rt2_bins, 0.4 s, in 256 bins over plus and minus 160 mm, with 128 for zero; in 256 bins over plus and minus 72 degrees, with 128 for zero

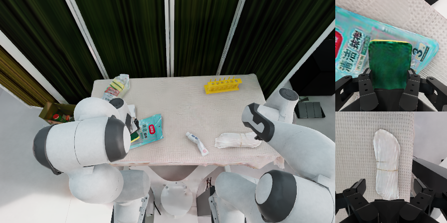R 325 -381 186, 0 0 -100, -100 -6 0, 85. L 336 296 64, 1 0 -100, -61 79 -1, 51. Camera -98 43 1098, 49 3 -87, 5 -100 -1

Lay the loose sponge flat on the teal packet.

0 128 128 128 128 128 128 0 123 128 126 128 128 128 222
